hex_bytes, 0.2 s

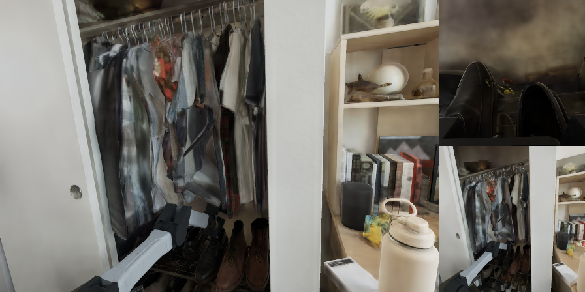R -82 650 1000, 6 59 81, 90 32 -30, 41. Camera 492, -1 18 98, 100 6 0

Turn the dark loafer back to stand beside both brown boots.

83E7E378E7F97B280873B
